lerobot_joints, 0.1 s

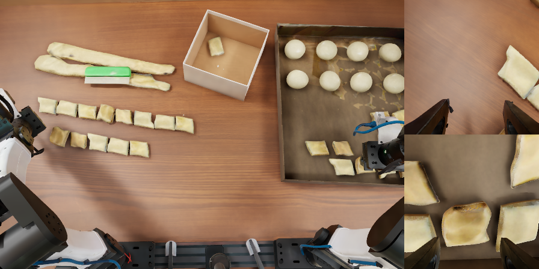R joints -36 90 52 -46 0 -34, 221 -413 57, 7 -6 -100, -5 -100 5, 51. L joints 36 96 51 -7 0 0, 336 490 81, 50 36 -78, 58 -81 0, 45. Camera 38 27 919, 29 0 -96, -2 -100 -1
{"right_j1.pos": -35.8, "right_j2.pos": 90.3, "right_j3.pos": 52.1, "right_j4.pos": -45.9, "right_j5.pos": 0.3, "right_j6.pos": -33.6, "right_grip.pos": 54, "left_j1.pos": 35.7, "left_j2.pos": 96.0, "left_j3.pos": 51.2, "left_j4.pos": -6.6, "left_j5.pos": -0.3, "left_j6.pos": 0.4, "left_grip.pos": 47}

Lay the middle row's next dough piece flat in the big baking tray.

{"right_j1.pos": -34.1, "right_j2.pos": 84.9, "right_j3.pos": 52.9, "right_j4.pos": -49.9, "right_j5.pos": 0.3, "right_j6.pos": -31.8, "right_grip.pos": 56, "left_j1.pos": 35.7, "left_j2.pos": 96.0, "left_j3.pos": 51.2, "left_j4.pos": -6.6, "left_j5.pos": -0.3, "left_j6.pos": 0.4, "left_grip.pos": 48}
